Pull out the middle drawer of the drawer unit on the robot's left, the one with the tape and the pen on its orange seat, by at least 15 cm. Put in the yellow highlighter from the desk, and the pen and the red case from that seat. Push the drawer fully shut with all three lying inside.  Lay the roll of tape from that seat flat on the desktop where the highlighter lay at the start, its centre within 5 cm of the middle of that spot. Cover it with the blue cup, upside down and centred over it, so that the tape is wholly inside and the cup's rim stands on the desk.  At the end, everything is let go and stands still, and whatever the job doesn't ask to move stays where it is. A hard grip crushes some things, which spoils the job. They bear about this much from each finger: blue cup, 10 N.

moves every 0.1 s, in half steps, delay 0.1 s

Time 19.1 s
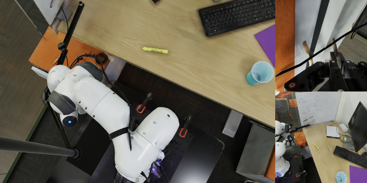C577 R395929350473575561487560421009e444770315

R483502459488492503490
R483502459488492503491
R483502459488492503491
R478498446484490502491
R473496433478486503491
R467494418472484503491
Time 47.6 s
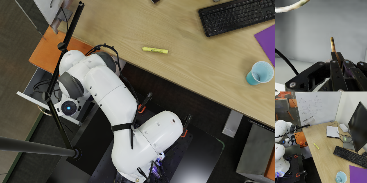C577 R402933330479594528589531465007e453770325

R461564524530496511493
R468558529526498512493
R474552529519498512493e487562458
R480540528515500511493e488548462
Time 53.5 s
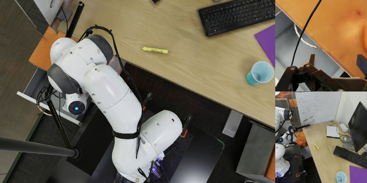C577 R417892349479583551594503534080e455727324

R520478497502494493500
R518480498503496495500
R510482499
R506490499
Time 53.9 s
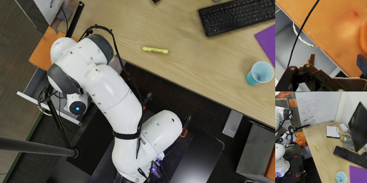C577 R420890349480583551593501536080e456725323

R502496500
hold
R500506500
R500506502
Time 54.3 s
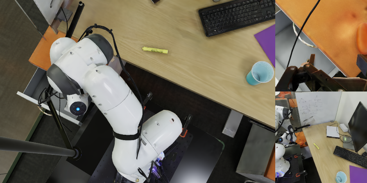C577 R420889349480583552593500536080e456724323

R500506502
R500506500
R498506500
R498506500
R498506500
R498506500
R498506500
R498506500
R498506500
R498506500
R498504500
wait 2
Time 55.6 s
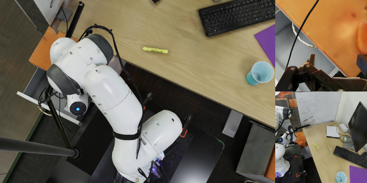C577 R420889349480583552593500536080e456724323

hold
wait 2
R516502506498504499493
R530506513495510497493
R554504526488516495495
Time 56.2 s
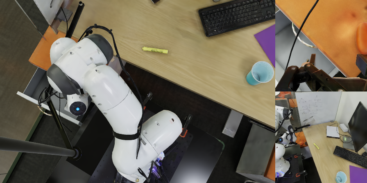C577 R421890349481583552594500535072e456724323

R568502534482522494500
R575494545478522493500
R575484551476522496500
R560480551479516497500
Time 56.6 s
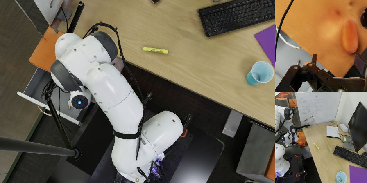C577 R431891355489587548597499524072e460724326

R546476544481510499500
R531482531485504500500
R518490522487500499500e529496517
R509492510490498501500
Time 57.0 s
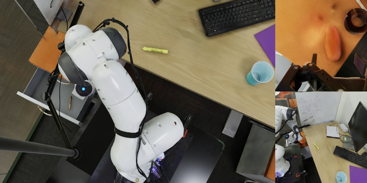C577 R437890362492590543598500519072e465724330

R504494501492498500500
R503496497494498500500
R500496494494498500500
R500496492494498500500
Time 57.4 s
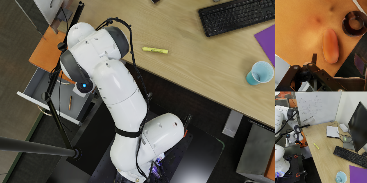C577 R437889363492590542598500519072e466724331

R500496492494498500500
R501496496
R504496499
R504496501
